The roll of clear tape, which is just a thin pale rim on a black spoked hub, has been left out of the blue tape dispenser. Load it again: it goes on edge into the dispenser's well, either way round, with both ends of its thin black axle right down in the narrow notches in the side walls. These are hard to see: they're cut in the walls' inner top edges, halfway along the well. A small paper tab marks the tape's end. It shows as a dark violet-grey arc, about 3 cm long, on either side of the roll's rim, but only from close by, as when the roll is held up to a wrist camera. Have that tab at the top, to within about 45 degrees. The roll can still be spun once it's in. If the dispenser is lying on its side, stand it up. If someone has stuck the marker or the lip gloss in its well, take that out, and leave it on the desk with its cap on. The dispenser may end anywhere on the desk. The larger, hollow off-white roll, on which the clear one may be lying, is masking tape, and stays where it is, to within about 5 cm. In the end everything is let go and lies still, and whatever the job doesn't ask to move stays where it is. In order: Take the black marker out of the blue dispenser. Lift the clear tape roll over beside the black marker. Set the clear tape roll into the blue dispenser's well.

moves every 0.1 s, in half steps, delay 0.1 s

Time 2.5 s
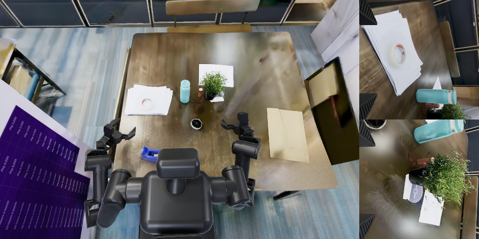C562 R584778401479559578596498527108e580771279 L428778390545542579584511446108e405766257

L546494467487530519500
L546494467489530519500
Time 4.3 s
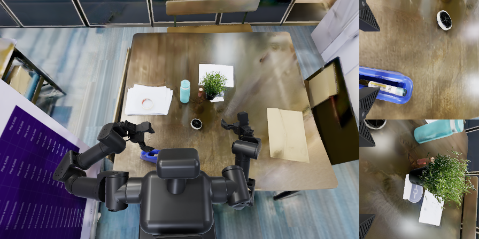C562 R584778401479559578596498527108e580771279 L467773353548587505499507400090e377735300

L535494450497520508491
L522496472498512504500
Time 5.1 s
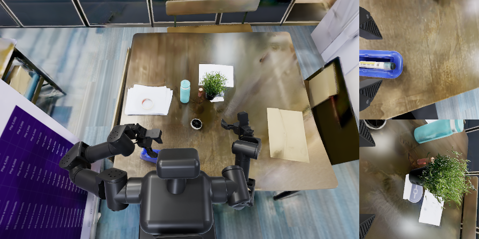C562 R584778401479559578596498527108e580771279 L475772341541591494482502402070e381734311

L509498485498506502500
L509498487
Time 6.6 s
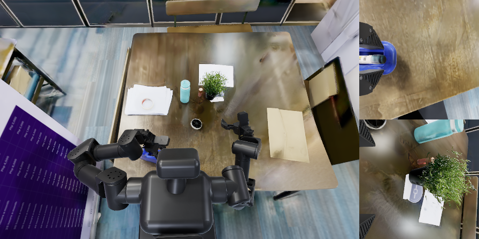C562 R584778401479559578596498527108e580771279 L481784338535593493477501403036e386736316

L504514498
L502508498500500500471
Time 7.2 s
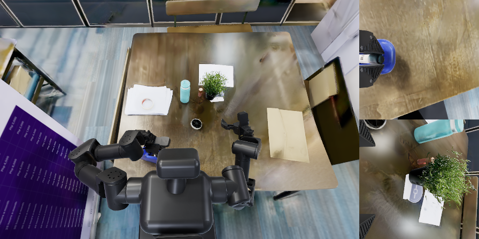C562 R584778401479559578596498527108e580771279 L481785337535593492477500403018e386737316

L500500500500500500490
hold
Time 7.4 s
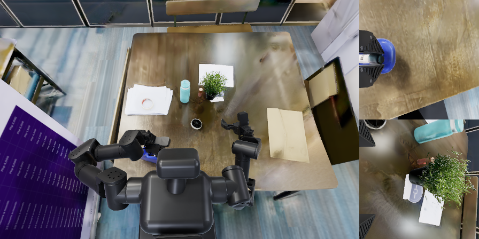C562 R584778401479559578596498527108e580771279 L481785337535593492477500403018e386737316

hold
L500494502
L500486502
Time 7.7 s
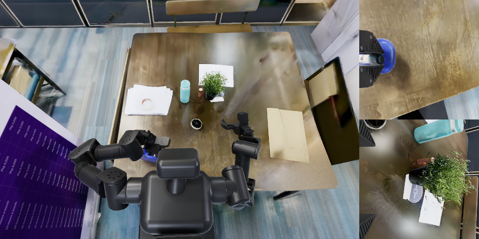C562 R584778401479559578596498527108e580771279 L481785337535593492477500403018e386737316

L502462500
L504442500
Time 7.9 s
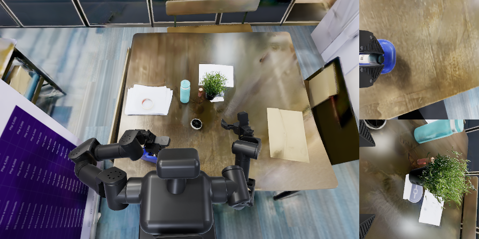C562 R584778401479559578596498527108e580771279 L481782336534594491477499403018e387736318

L504432504
L504432504
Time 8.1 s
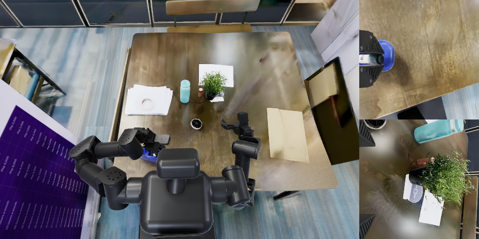C562 R584778401479559578596498527108e580771279 L481775336534593491477499403018e388733321

L502460504
L502486504
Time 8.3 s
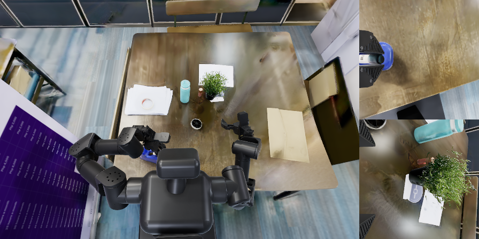C562 R584778401479559578596498527108e580771279 L481770337535593492477500403018e389731323

hold
hold
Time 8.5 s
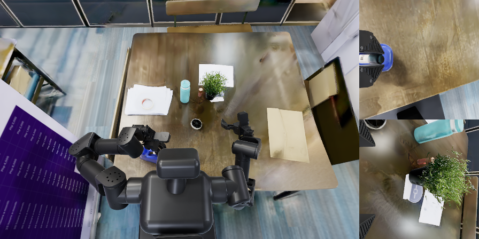C562 R584778401479559578596498527108e580771279 L481770337535593492477500403018e389730324

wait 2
L500518524503506512490
L499534548506510526490
L498526536503506520490
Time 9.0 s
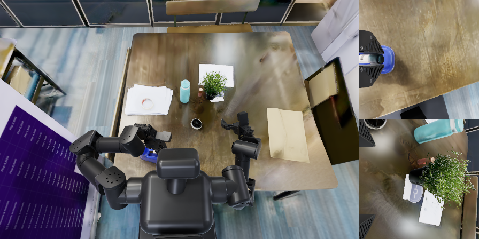C562 R584778401479559578596498527108e580771279 L482773341527596493474500404018e392727328

L496528536503506520490
L497540550504510526490
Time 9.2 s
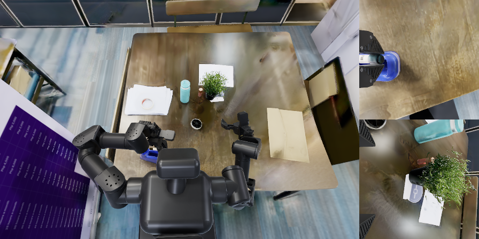C562 R584778401479559578596498527108e580771279 L482776344521598493472499404018e395723333

L496528536503506520490
L496532534505504520490
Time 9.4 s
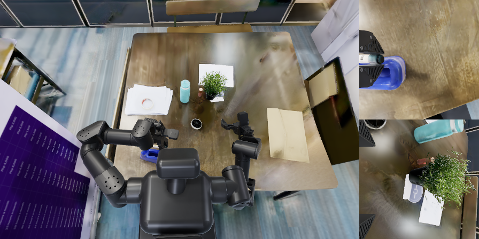C562 R584778401479559578596498527108e580771279 L481779349513599494469498405018e399720337

L497546542506506526490
L496536532503504520490
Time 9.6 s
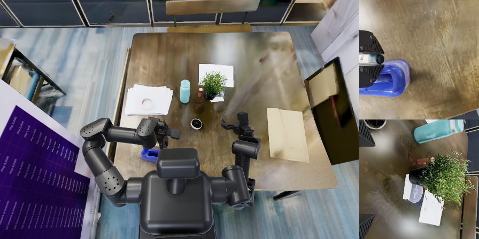C562 R584778401479559578596498527108e580771279 L482783353504600496467498406018e403717340

L494540530505502520490
L497552538508502526490
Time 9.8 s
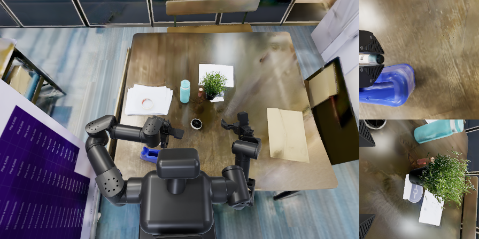C562 R584778401479559578596498527108e580771279 L481787356498600498466497406018e409716343

L496546530505502522490
L494546532505500522490
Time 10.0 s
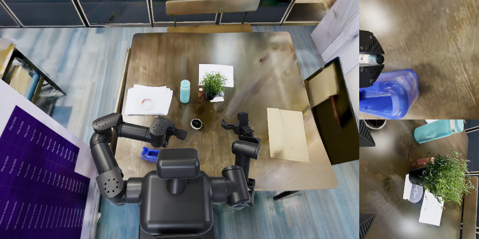C562 R584778401479559578596498527108e580771279 L481792359489599500465496406018e414715346

L495556538508502524490
L496550530507502520490
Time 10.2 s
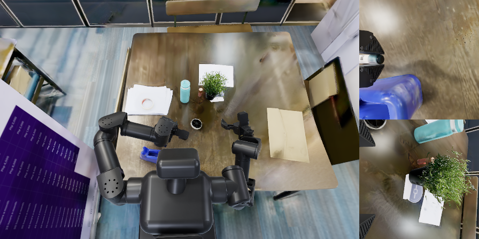C562 R584778401479559578596498527108e580771279 L481796362483599502465496406018e418715347

L494550524505500518490
L496558526505500518490
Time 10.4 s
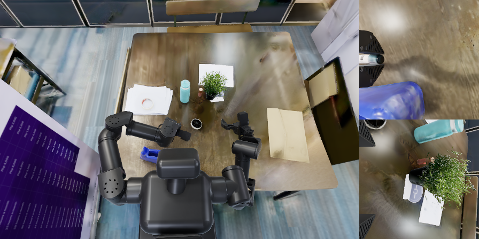C562 R584778401479559578596498527108e580771279 L481802365475597505465496406018e426716349

L495548514503500512490
L496530502
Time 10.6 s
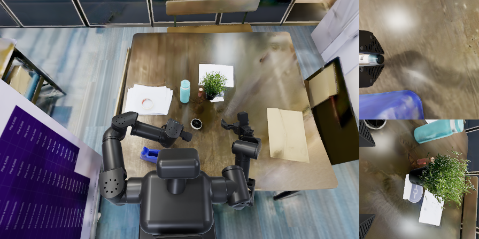C562 R584778401479559578596498527108e580771279 L481807367471595506465495406018e429717349

L498518500
L500516498
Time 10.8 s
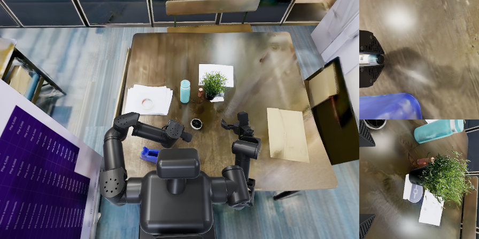C562 R584778401479559578596498527108e580771279 L481809367470595506465495406018e430718349

L500510500
L500506500
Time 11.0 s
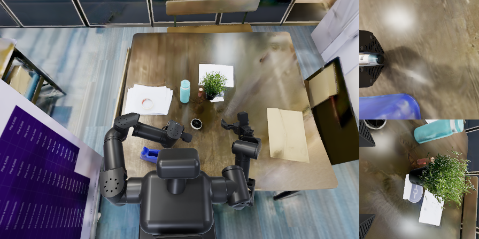C562 R584778401479559578596498527108e580771279 L481809367470595506465495406018e430719349

L498502500500500500522
L500502500500500500522
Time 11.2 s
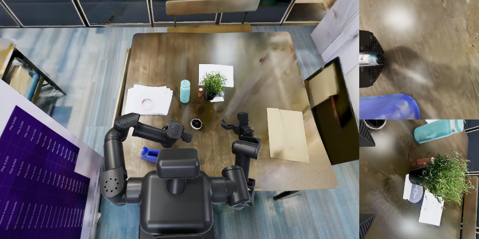C562 R584778401479559578596498527108e580771279 L481809367470595506465495406021e430719349

L500502500500500500517
L500502500500500500506
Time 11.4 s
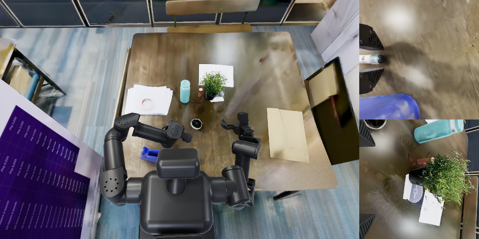C562 R584778401479559578596498527108e580771279 L481809367470595506465495406035e430719349

hold
hold
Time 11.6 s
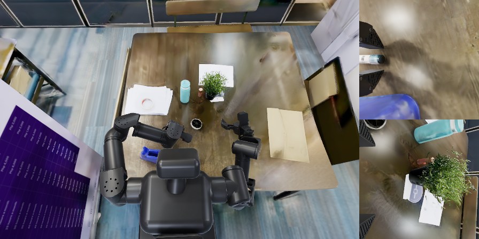C562 R584778401479559578596498527108e580771279 L481810367470595506465495406038e430719349

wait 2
L500496500
L502492500
L504468498500500500509
L508446497500500500509
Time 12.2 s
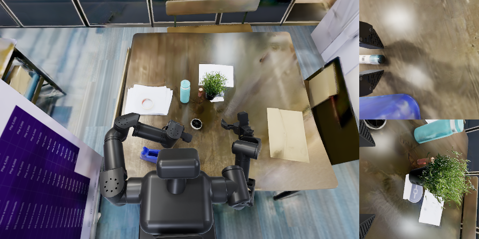C562 R584778401479559578596498527108e580771279 L481808366470595505465494406040e430717349

L512426501502500498519
L512416501502500498515
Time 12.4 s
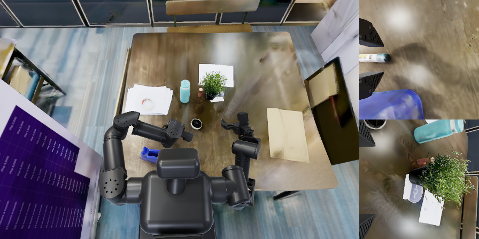C562 R584778401479559578596498527108e580771279 L482801366470595505465495406049e430713350

L508446503502502500510
L504480506
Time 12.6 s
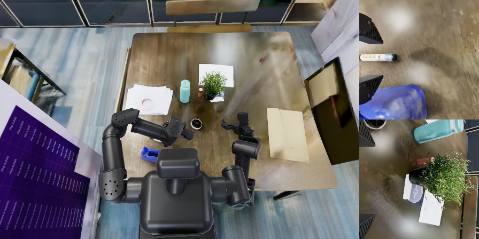C562 R584778401479559578596498527108e580771279 L483794367471595507465496406058e430709351

hold
hold
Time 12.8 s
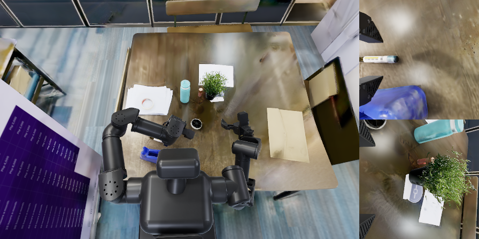C562 R584778401479559578596498527108e580771279 L483794367471595507465496407059e431708351

hold
R484500507500494500500e503500508
R446502528500480502500e506498528
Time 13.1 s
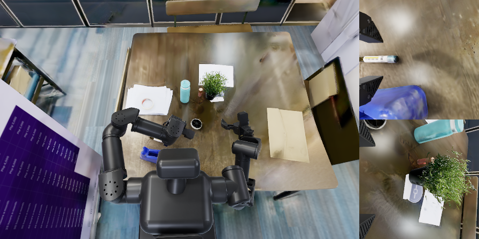C562 R584778401479559578596498528108e580771279 L483794367471595507465496407059e431708351

R395502551498460504500e512492553
R354506558496444502500e517486577
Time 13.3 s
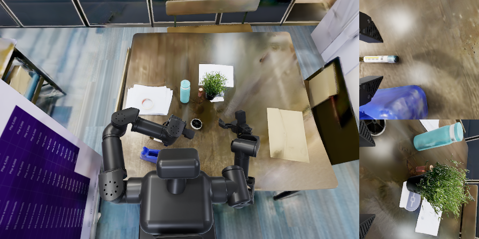C562 R576779405470559575593499537108e581770283 L483794367470595507465495407059e431708351

R335512551494434498500e520478591
R336524529489426493500e523468599
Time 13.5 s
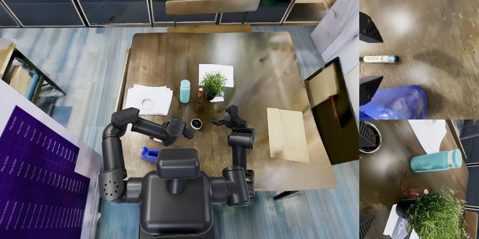C562 R559780410454560566582501557108e583769291 L483794367470595507465495407059e431708351

R360536507485426485500e527456600
R399550487478430477500e527448598
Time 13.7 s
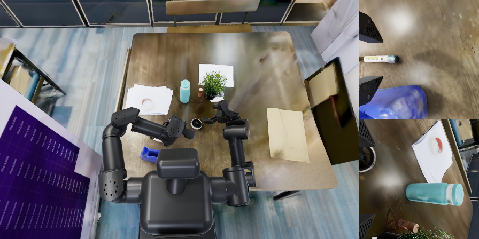C562 R539784411437565542558502582108e586764303 L483794367470595506465495407059e431708351

R446556474476436474500e524444589
R490554469474448472500e523444575
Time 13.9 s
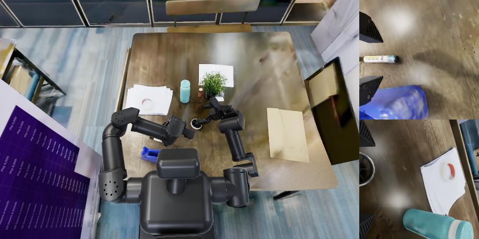C562 R532790407436574520536506593108e589759312 L483794367470595506465495407059e431708351

R524548470476460472500e520448559
R535532478480472477500e517460541
